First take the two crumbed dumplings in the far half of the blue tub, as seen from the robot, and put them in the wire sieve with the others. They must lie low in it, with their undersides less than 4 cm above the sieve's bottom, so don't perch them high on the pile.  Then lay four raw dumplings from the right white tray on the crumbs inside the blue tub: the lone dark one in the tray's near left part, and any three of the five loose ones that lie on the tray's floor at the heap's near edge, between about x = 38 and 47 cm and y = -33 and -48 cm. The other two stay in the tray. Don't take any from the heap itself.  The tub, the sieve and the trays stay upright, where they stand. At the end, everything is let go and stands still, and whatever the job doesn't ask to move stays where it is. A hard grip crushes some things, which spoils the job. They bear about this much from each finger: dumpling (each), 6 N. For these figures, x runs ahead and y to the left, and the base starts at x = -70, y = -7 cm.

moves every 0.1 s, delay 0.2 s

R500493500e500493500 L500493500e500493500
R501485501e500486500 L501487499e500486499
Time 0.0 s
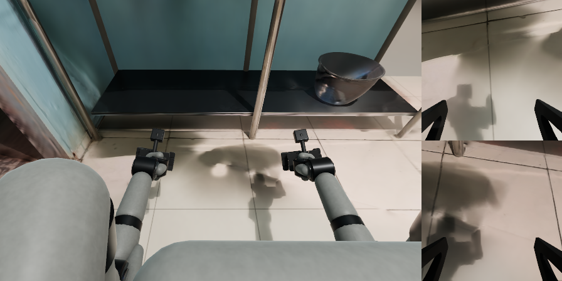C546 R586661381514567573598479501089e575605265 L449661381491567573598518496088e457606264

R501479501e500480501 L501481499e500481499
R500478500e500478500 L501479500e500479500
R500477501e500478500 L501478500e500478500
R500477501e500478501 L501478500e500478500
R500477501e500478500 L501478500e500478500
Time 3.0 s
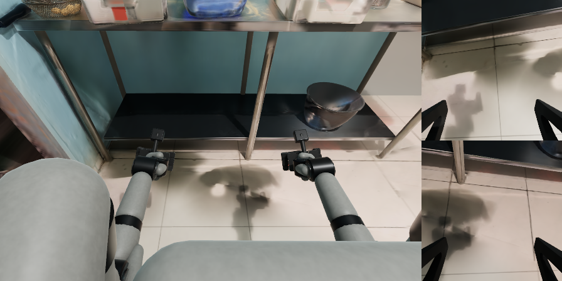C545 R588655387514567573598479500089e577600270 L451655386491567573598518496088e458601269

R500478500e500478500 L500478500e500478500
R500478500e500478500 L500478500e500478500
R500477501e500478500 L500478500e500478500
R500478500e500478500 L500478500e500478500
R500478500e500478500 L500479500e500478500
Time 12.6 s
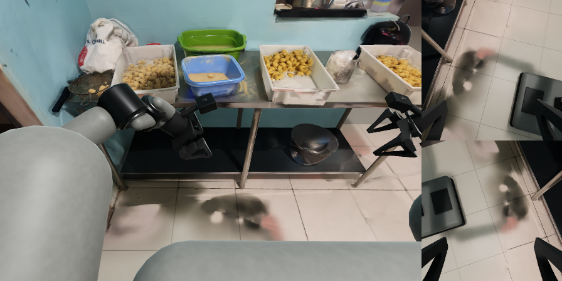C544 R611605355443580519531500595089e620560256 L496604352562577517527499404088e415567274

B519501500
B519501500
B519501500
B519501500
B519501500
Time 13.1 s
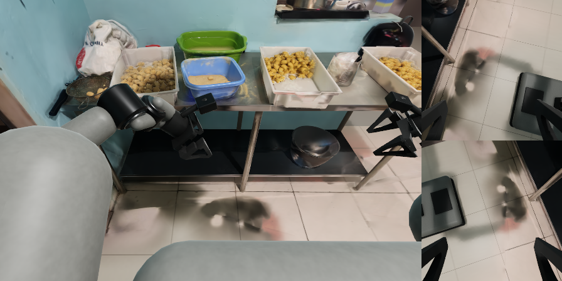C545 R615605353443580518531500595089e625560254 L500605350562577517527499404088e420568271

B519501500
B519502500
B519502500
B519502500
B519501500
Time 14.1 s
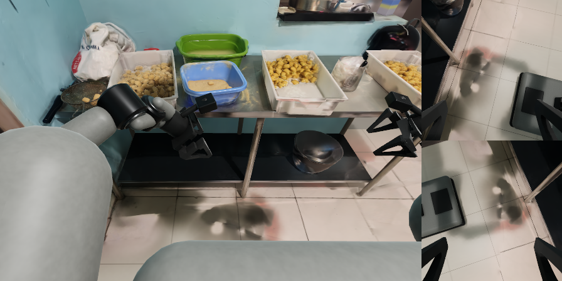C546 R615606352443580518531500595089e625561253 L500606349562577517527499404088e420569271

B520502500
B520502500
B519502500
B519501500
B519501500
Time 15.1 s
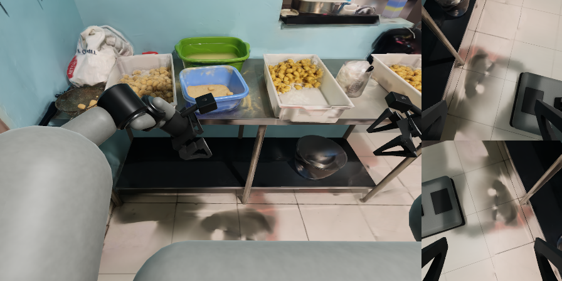C545 R611602350443580520533500595089e619558251 L497602350562577516525499403088e414565273

B519502500
B519502500
B519501500
B519501500
B519501500
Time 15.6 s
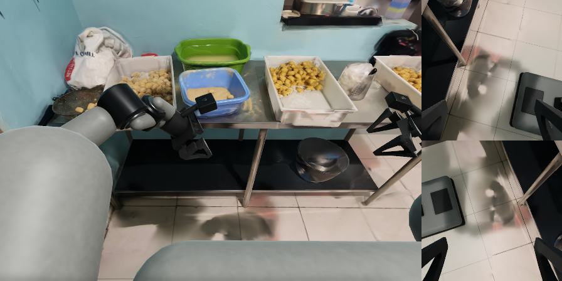C546 R613605348443580519531500595089e622560249 L498605346562577516526499403088e417567268

B519501500
B519501500
B519501500
B519502500
B519502500
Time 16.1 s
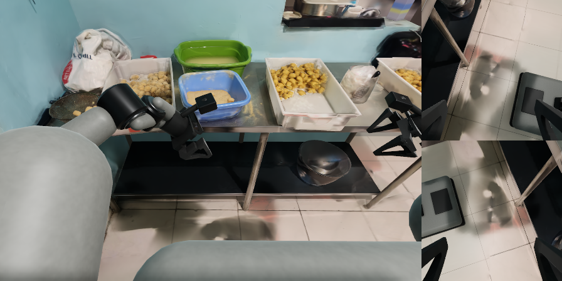C546 R612603346443580519531500595089e621558247 L497603344562577516526499403088e416566267

B519502500
B519501500
B519501500
B519501500
B519501500
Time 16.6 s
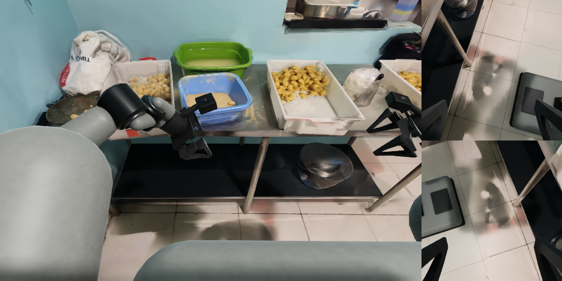C546 R611602352443580519532500595089e620558253 L496602350562577516526499403088e415565273

B520501500
B520501500
B520502500
B519502500
B519502500
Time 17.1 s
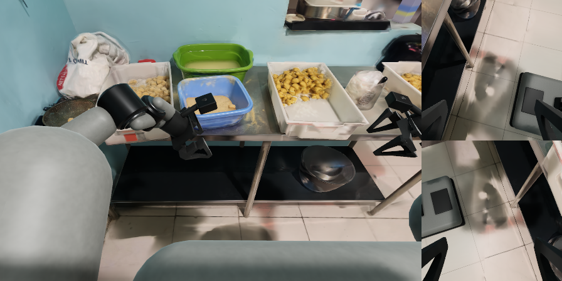C546 R612604351443580519531500595089e622560252 L497604348562577517527499404088e417567270

B519501500
B519501500
B519501500
B519501500
B519501500
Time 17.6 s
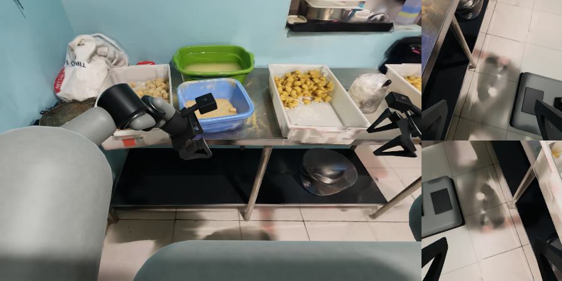C546 R612606353443580519532500595089e620561255 L497605352562577516526499403088e415568275

B519501500
B519502500
B519502500
B519502500
B519501500
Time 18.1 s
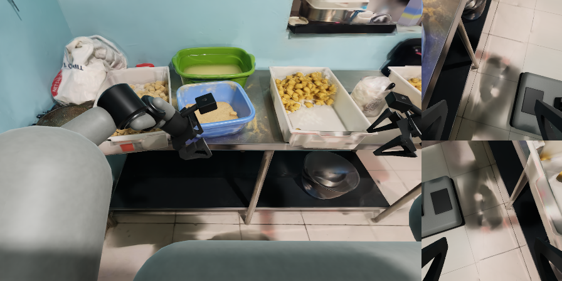C545 R612604351443580519532500595089e621559253 L497603350562577516526499403088e416566272

B519501500
B519501500
B519501500
B519501500
B519502500
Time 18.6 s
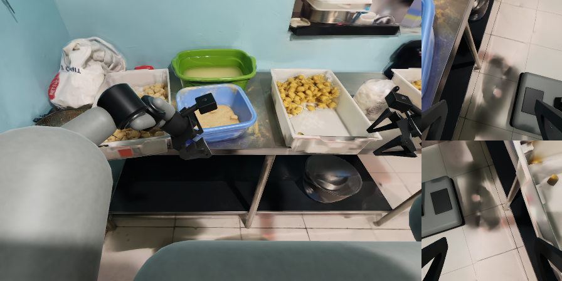C545 R610601351443580519531500595089e619557252 L496601349562577516526499403088e414564272

B519502500
B519502500
B519501500
B519501500
B519501500
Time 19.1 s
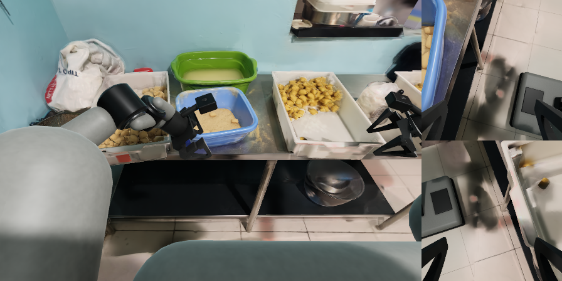C546 R612604354443580519531500595089e622560255 L498604351562577517527499404088e417567273

B519501500
B520501500
B520501500
B520502500
B519502500
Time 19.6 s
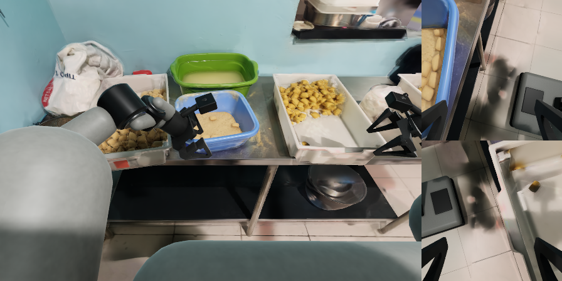C545 R614607356443580518531500595089e624562257 L499606353562577517527499404088e418569275

B519502500
B519501500
B519501500
B519501500
B519501500
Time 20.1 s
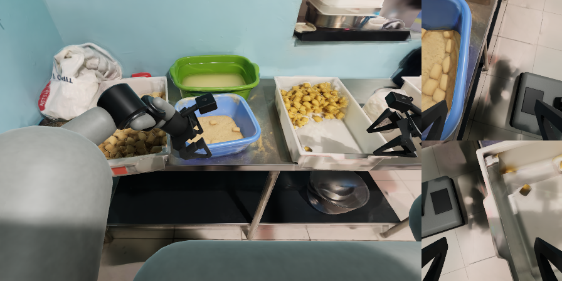C545 R611596352443580519531500595089e621552254 L497596350562577517527499404088e416559272

B519501500
B519501500
B519502500
B519502500
B519502500
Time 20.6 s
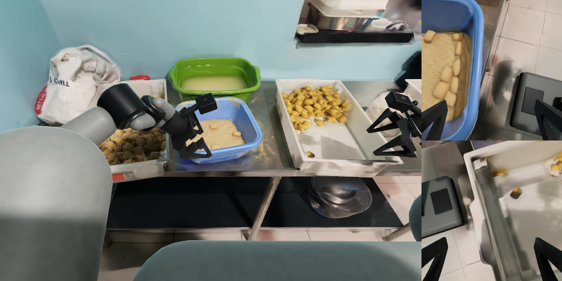C545 R612602353443580519531500595089e622557255 L497602351562577517527499404088e417564273

B519501500
B519501500
B519501500
B519501500
B519501500
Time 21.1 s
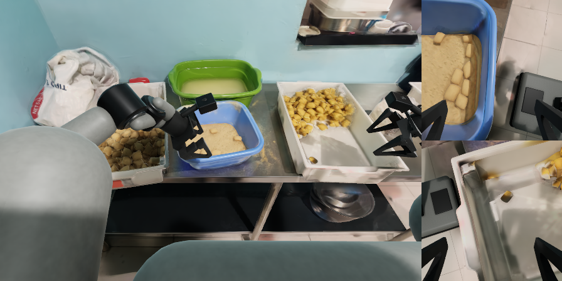C545 R617603350443580519531500595089e626559252 L502603348562577517527499404088e421566270

B519501500
B519502500
B519502500
B519502500
B519501500
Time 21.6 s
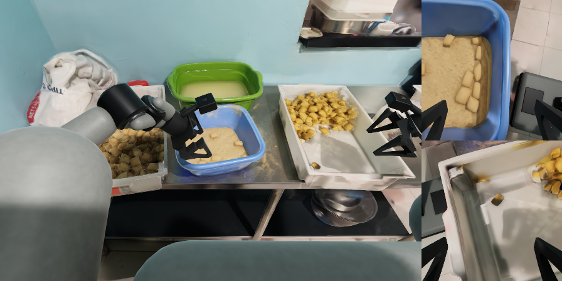C545 R612603352443580519532500595089e621558253 L498602351562577516525499403088e416565274

B519501500
B519501500
B520501500
B520501500
B520501500
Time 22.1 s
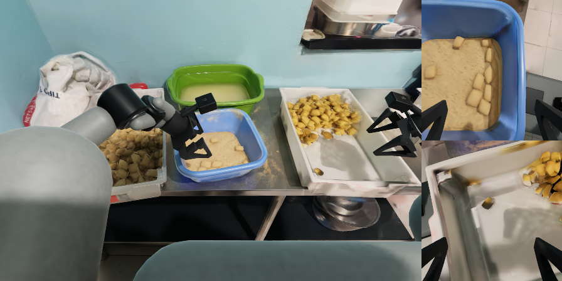C546 R613604351443580519532500595089e622559253 L498604350562577516526499403088e417567273

B519502500
B519502500
B519502500
B519501500
B519501500
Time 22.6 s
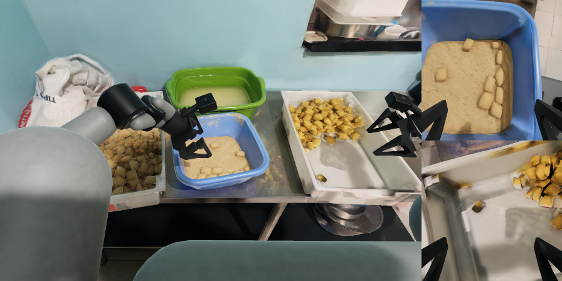C546 R612602352443580519531500595089e622558254 L498602350562577517527499404088e417565272

B519501500
B519501500
B519501500
B519501500
B519502500
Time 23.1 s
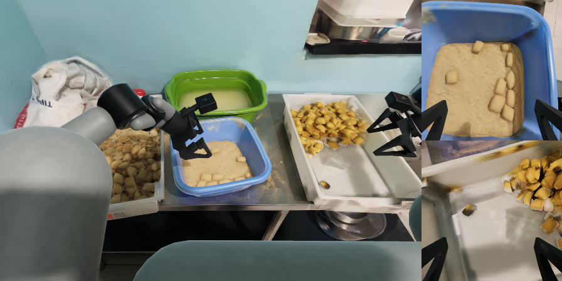C545 R611602354443580519531500595089e620558255 L496602352562577516526499403088e415565274

B519502500
B519502500
B519501500
B519501500
B519501500
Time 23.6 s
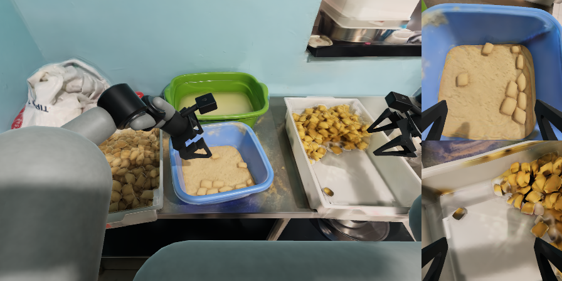C546 R614606354443580518531500595089e624561256 L499606351562577517527499404088e419569273

B519501500
B519501500
B519501500
B519502500
B519502500
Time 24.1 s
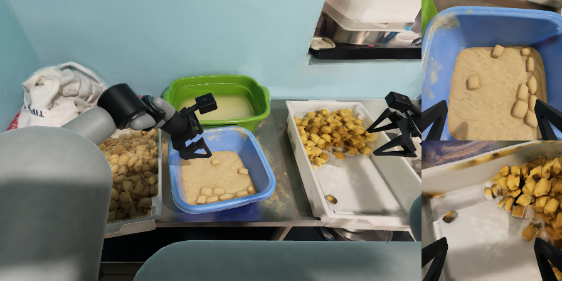C546 R614605351443580519532500595089e623560252 L500604349562577516526499403088e418567272

B519502500
B515501500
B510501500
hold
hold
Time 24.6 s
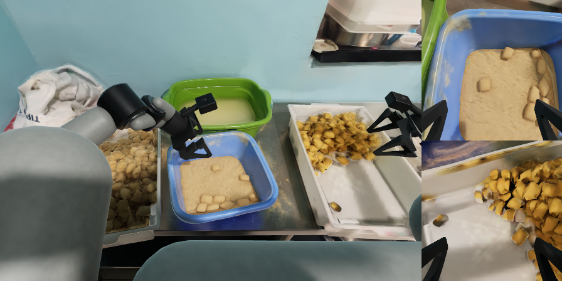C546 R612605351443580519531500595089e621560251 L497605348562577516526499404088e416568270

hold
hold
hold
L503507501500498500460
L506516502500496500460
L510529503500492500465
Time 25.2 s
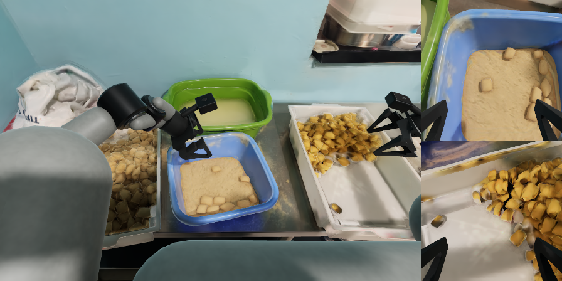C546 R612605350443580519531500595089e621560251 L497605348561577517527500404075e417569270

L512539504500490499486
L515543503499490499500e515523499
L514541504499489499500e517521500
L511530505500491499500
L510521505501494499500
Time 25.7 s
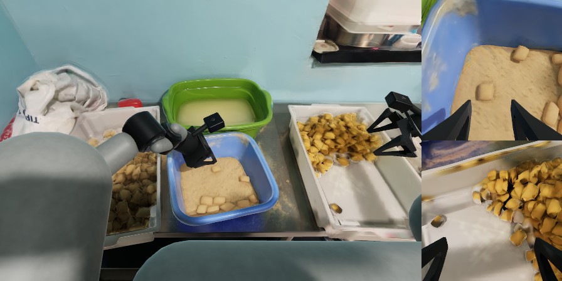C546 R612605350443580519531500595089e621560251 L503624349558578526541499409040e422578269

L505513502500497500500
L503505500
hold
hold
hold
